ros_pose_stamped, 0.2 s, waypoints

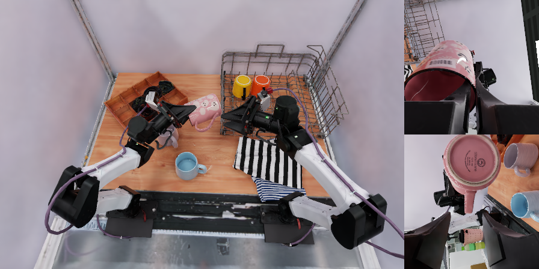R 242 -52 309, 46 87 -19, 6 -25 -97, 48. L 280 67 321, 66 -71 26, -21 15 97, 6. Camera -199 11 928, 52 3 -85, 4 -100 -1
right_pose: {position: {x: 0.2419, y: -0.0518, z: 0.3088}, orientation: {x: -0.762, y: 0.122, z: -0.208, w: 0.601}}
right_gripper: {position: 0.0481}
left_pose: {position: {x: 0.2799, y: 0.0674, z: 0.3211}, orientation: {x: 0.574, y: 0.206, z: 0.309, w: 0.730}}
left_gripper: {position: 0.0062}

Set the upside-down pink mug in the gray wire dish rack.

right_pose: {position: {x: 0.2432, y: -0.0429, z: 0.3056}, orientation: {x: -0.761, y: 0.128, z: -0.203, w: 0.602}}
right_gripper: {position: 0.0479}
left_pose: {position: {x: 0.2799, y: 0.0672, z: 0.3215}, orientation: {x: 0.574, y: 0.206, z: 0.309, w: 0.730}}
left_gripper: {position: 0.0000}
